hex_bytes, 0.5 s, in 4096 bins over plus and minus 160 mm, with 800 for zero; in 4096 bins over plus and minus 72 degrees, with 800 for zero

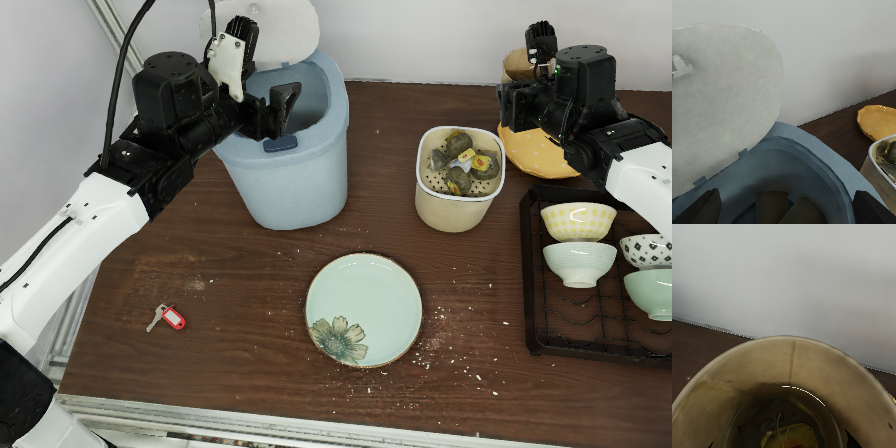R 248 644 567, -17 49 86, 98 -1 20, 64. L -127 542 512, 52 30 80, 84 0 -55, 80. Camera 862, -6 89 46, 100 7 0

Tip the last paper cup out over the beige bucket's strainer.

7033246CE8FC81E7EF59C80080080080080080024E
